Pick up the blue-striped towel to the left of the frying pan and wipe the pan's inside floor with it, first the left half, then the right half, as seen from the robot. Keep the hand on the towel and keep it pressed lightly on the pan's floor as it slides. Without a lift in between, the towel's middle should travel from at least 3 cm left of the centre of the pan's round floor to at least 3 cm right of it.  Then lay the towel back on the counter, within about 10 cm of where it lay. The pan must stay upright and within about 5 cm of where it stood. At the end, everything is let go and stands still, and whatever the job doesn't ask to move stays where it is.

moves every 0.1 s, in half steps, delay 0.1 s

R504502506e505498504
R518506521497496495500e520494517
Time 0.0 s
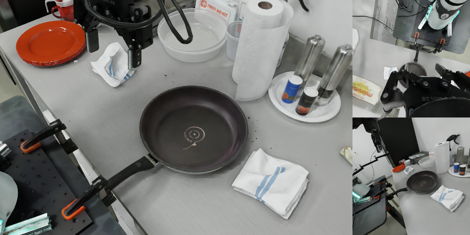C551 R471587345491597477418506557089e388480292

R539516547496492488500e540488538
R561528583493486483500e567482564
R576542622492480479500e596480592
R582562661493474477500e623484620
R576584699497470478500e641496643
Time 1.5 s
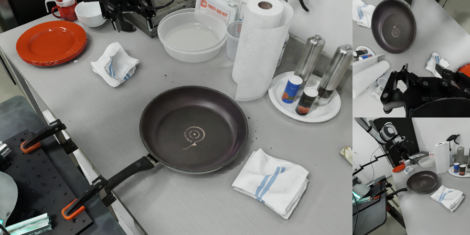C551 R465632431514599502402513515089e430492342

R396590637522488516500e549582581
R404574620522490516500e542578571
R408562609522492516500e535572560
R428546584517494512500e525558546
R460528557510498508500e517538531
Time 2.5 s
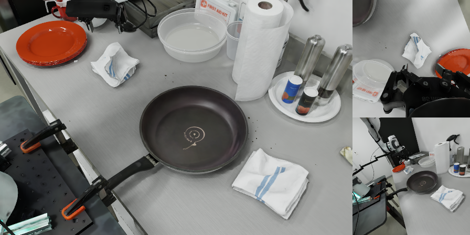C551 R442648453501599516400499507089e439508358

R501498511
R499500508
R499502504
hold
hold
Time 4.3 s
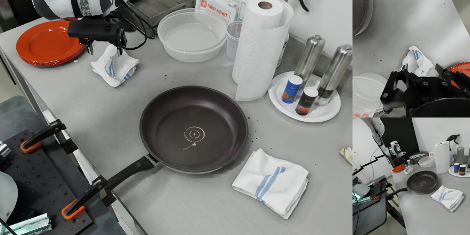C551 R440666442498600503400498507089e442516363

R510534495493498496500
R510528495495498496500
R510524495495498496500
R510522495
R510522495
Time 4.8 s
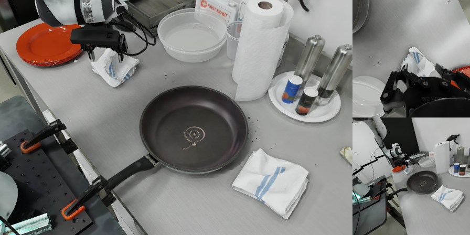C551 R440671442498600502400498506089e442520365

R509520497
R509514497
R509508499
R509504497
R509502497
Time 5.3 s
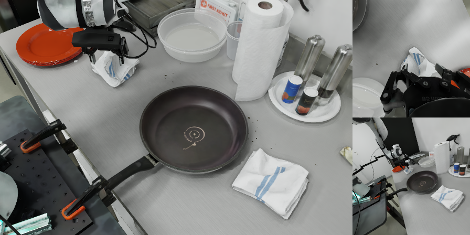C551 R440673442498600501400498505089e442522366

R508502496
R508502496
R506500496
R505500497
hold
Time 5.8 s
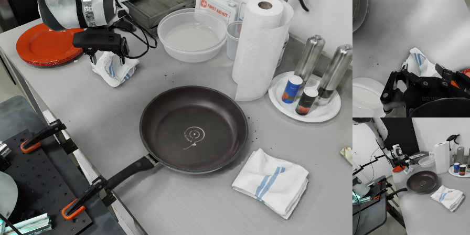C551 R441674442499600500400499505089e442522367

hold
hold
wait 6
R499498497498500499460
R499498497498500499460
R499498497498500499460
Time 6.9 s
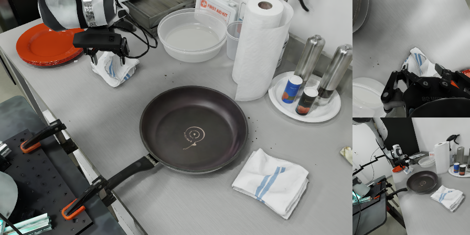C551 R441674442500600500400500505077e442522367

R500498500500500500460
R500496500500500500460
R500496500500500500460
R500496500500500500460
R499500497500502500460
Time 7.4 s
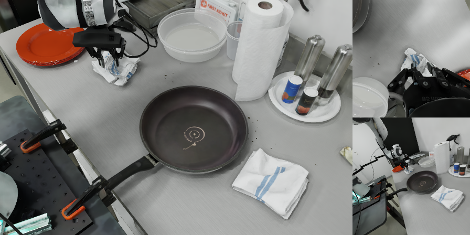C551 R442673442500600500400500505034e442521367

R499504496499502502466
R497506495499500502467
R497504495499500502467
R497504495
R499504496
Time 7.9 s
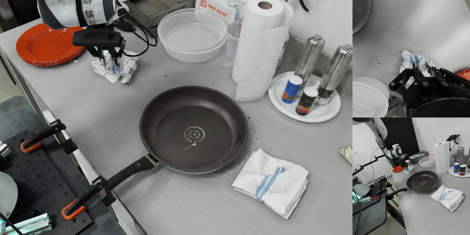C551 R442673442500600500400500506034e442521367

R499504496
R499504496
R499462496
R499418496
R505382491499502502490
R511354485500504500490
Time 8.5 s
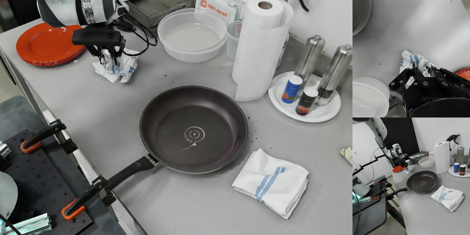C551 R442668442499600500400499507034e442517364

R526350466
R536358449501504498490
R546388431500506500490
R551416422500506500490
R545440428
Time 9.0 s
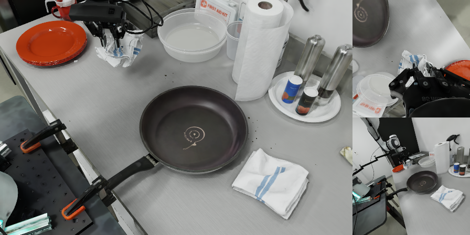C551 R450648435500600499401500513034e441504352

R546458431502504501490
R547468433504506501490
R548472438504506501490
R553474440506506500490
R555476440509506499490
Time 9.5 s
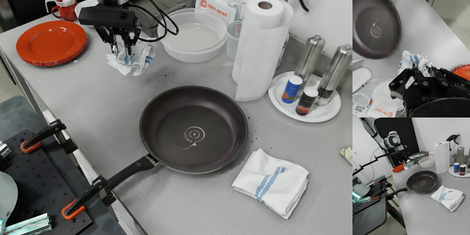C551 R460645421499600496402500518034e441498343

R560478440509506499490
R544478455509504499490
R548478455507504498490
R553478454507506498490
R562478447508506496490
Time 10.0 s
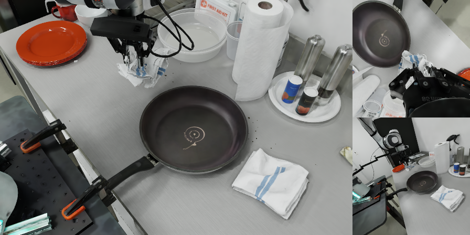C551 R469645409498600496403499523033e443496337

R551478460508504496490
R552480456508504496490
R555480455508506496490
R564480447508506496490
R553480460508504496490
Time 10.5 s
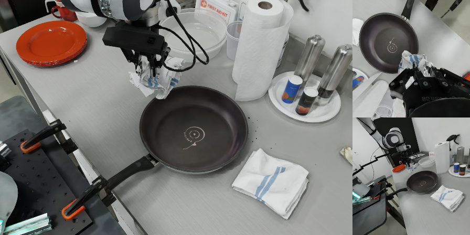C551 R479645398498600496404499528033e444494332

R556480457508504496490
R554482459508502496490
R553482460508502496490
R543482470508502496490
R537490476508500496490
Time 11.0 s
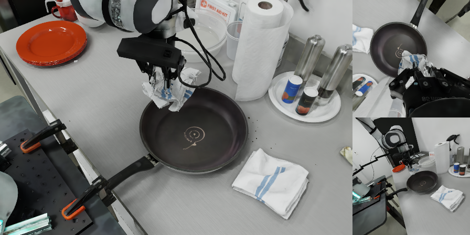C551 R489645388498600496405499532033e446494328

R532494485508500494490
R528498490508498494490
R525500494508498496490
R524502497508498496490
R523504499508498496490
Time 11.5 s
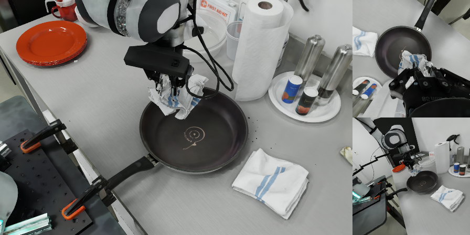C551 R492646384498600497406499534033e447494326

R525506502508498496490
R525506502508498496490
R524506504508496496490
R523502507508496496490
R520500511508496496490
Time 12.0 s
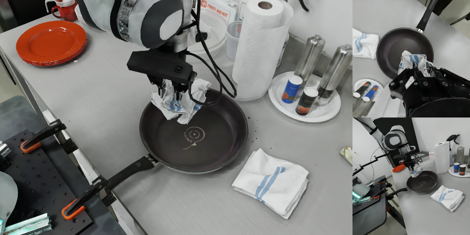C551 R493648381497600497406499535033e448495326

R519498513508496494490
R518496514508496494490
R517496514506496494490
R515496513506496496490
R513498511506496496490
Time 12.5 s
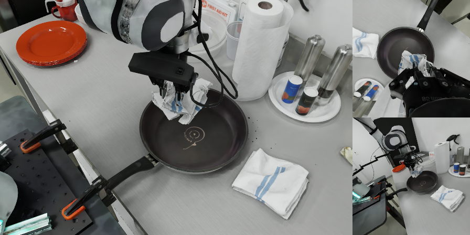C551 R495648382499600499406499534033e448495326

R510498508
R507500504
hold
hold
hold
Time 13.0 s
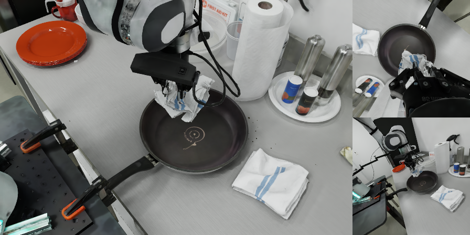C551 R496647383500600500406500533033e449496326

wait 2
R500530500493500502490
R500560500488500504490
R499560502488502504490
R500574506479504508490
R502580507467504510490
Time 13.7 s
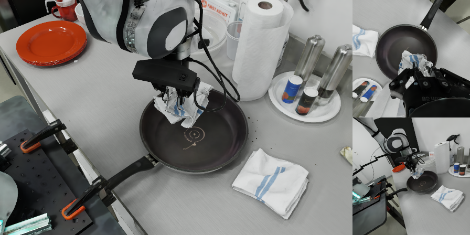C551 R495655382498600497405499531033e453500329

R502576507456504513490
R505570510451504514490
R504556512451502514490
R504544512451502514490
R508530509463502509490
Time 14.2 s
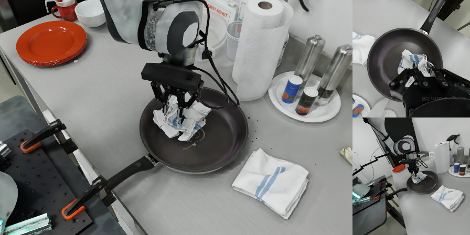C551 R495666380489595471405499531033e459510338

R510518508477504505490
R522508490487504502490
R531502476491504501490
R542496461494504500490
R549492453495502503490
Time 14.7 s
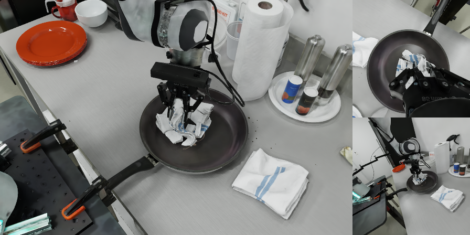C551 R501668377488592463405500532033e462516341

R554492444
R552492445
R537494457
R528494467
R522494478
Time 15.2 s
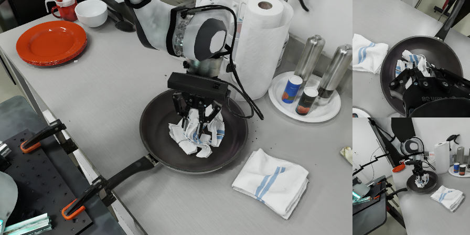C551 R509668368487592463406500533033e464517338

R519494481
R518494485
R515494486
R513494485
R513494487
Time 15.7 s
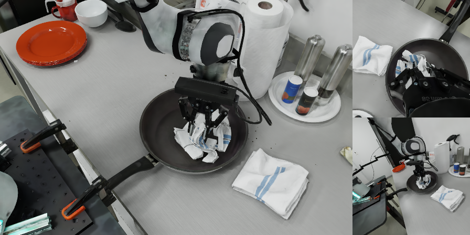C551 R513668365487592463405500533033e465517336

R513494487
R513494487
R509496490
R504496493
R501496496
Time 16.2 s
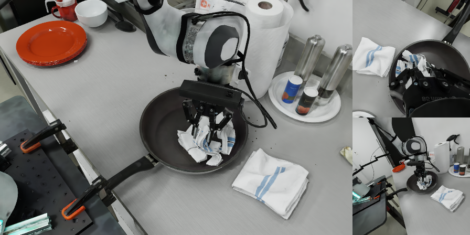C551 R515668363487592463405500533033e466517336

R498494499
R500494500
R500494500
R497494501
R497496503
R494498504
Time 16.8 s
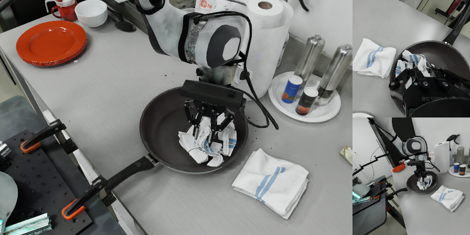C551 R515667362486592462406500533033e466517336

R494498504
R496500505
R496500505
R497500503
hold
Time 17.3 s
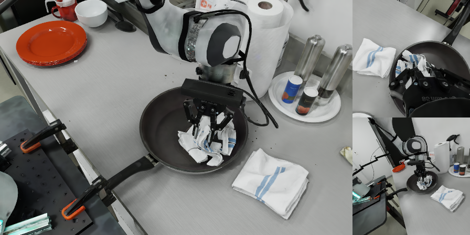C551 R515667363486591461405499532033e465517336

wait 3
R498454499503502497490
R498408499508502496490
R492372504512502496490
R480350502516502495490
R456354511518500495490
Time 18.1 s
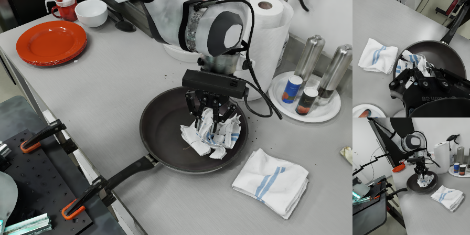C551 R517656366488593465406501533033e461511334

R436368521521500494490
R417406534521500494490
R412438545521500494490
R422466538519500494490
R426484541519502494490
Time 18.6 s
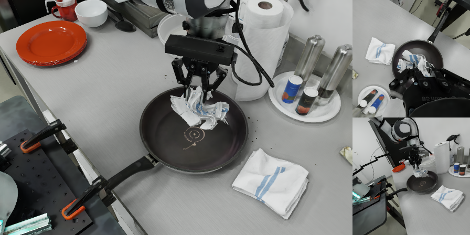C551 R506640375491596475405499532033e450498329

R428494546520504492490
R426498554522504490490
R441494540518504491490
R440492541518504491490
R441490546518504491490
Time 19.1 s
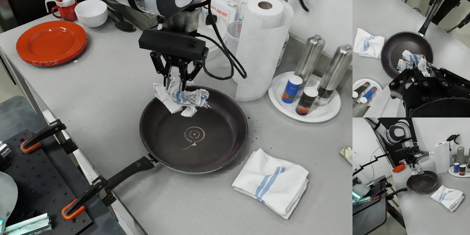C551 R495642385493599484405498531033e446495330

R434492554520506490490
R445490541515506492490
R442490542515504492490
R441490546515504492490
R436490555518504491490
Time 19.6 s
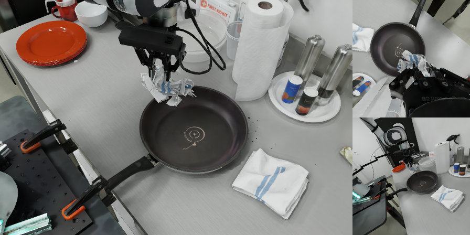C551 R485643396496600493405498531033e444494332

R446490541515506492490
R446490543513504492490
R445490545513504492490
R438490555515504492490
R451490541511504491490
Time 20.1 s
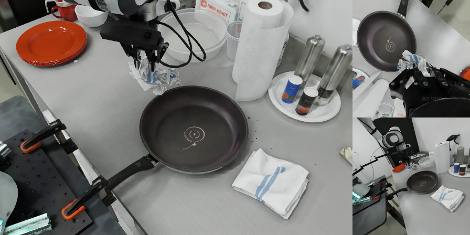C551 R474643407498600500405498532033e441494336

R448490544509502492490
R449492546508502494490
R444492555508502494490
R458494545508502494490
R455496553506502496490
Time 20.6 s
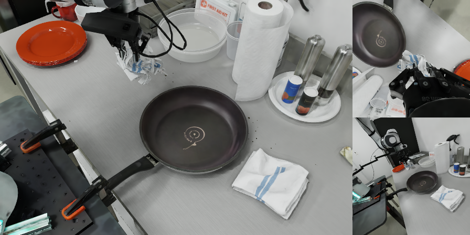C551 R462643416500600503405499532033e438494340

R454498558506502496490
R449498567506502496490
R442506574
R440514575
R452516564
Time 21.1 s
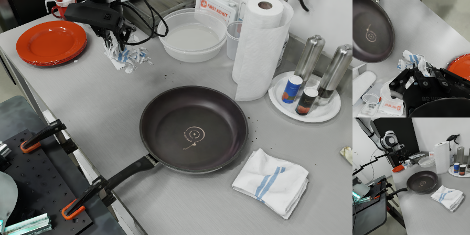C551 R451642428501600505405499532033e435496345

R460532558
R467546555
R476550547
R481568540
R489576534
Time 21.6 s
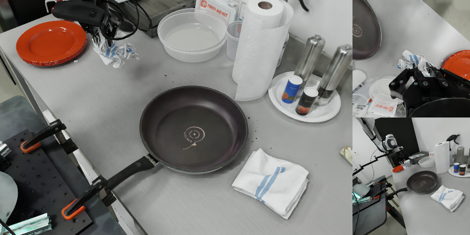C551 R441649437500600504405499532033e434501354

R494578530
R501574523
R506564519
R510554516
R510542514505502497490
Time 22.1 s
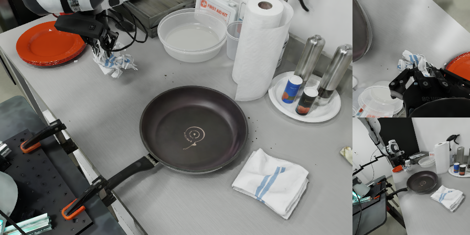C551 R439662439500600503405499532033e435510362

R510532514505502497490
R509526511505502497490
R509522511506502496490
R509520511506502496490
R507520511505500497490
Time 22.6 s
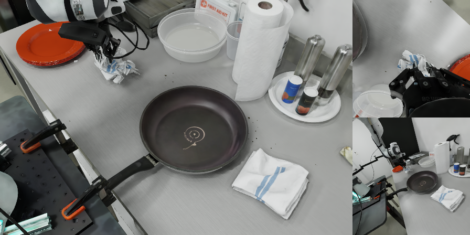C551 R439667439500600502405500533033e436514365

R505520510507500498490
R506516508507500498490
R506512508507500498490
R504508508505500497490
R504506508
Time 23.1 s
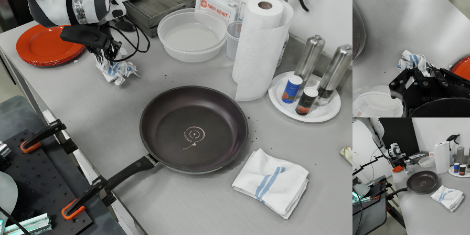C551 R440669440500600503406499533033e437515366

R504504508
R504504508
R503504505
R501504503
hold
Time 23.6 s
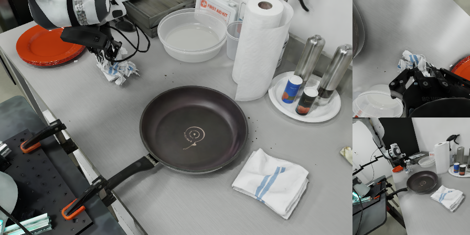C551 R440669441501600504405500533033e436516366

hold
hold
R500498500500500500540
R500496500500500500540
R500496500500500500540
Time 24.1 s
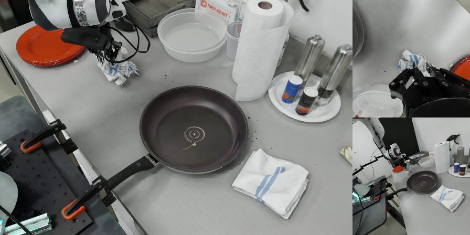C551 R440669441501600505405500533040e436516367

R500494500500500500540
R501492498500500500540
R501490498500500500531
R501466496500500500523
R499440496500500500514
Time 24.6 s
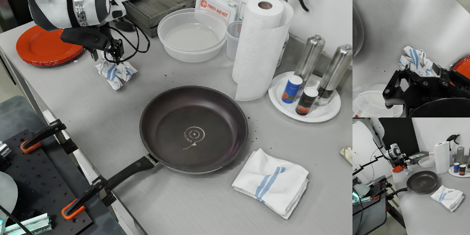C551 R440669441501600505405500533083e436515366

R501400492500500500506
R497368484
R497388472
R497420463493500502500
R497456459492500504500
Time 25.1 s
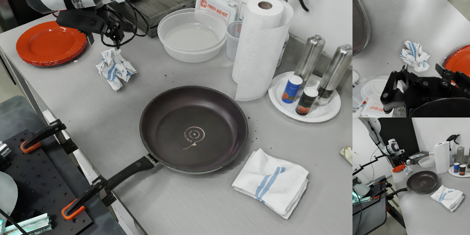C551 R441654445503600508406500533089e435508361

R494482460492500504500
R495490465492498504500
R495490469492498504500
R497486476494498504500
R499484485
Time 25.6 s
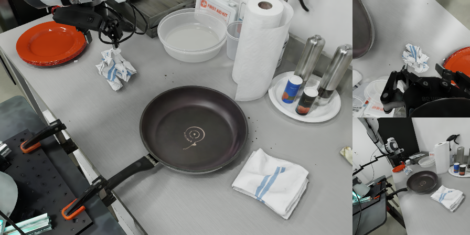C551 R440653441502600505406500533089e434505358

R500488494
R499494497
hold
R497504501
R501504503
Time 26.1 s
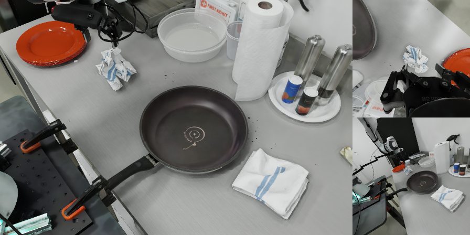C551 R440651439501600505405500533089e434504357

R501504504
R501504504
R501504504
R501504504
R501504504
R501504504
R501504504
R501504504
R501504504
R501504504
R501504504
R503502505
R503502505
R501502503
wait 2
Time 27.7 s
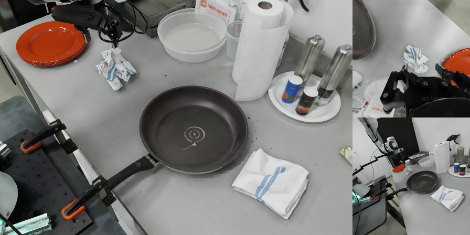C551 R440652440501600505406499533089e434504357

done
